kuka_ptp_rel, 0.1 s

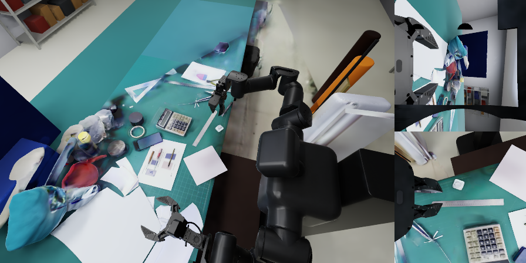R joints -128 -103 133 -124 6 41 87, 337 -472 71, 0 -1 -100, 97 -25 0, 38. L joints 6 8 13 -156 13 69 -10, 485 233 212, 96 -14 -25, -15 -99 0, 108. Camera 250 319 1037, 15 -53 -84, -96 -28 1

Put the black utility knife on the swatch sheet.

R: PTP_REL {A1 5.51, A2 -2.31, A3 -5.89, A4 2.77, A5 -0.86, A6 -5.06, A7 -0.58}
R: GRIP(35.5)
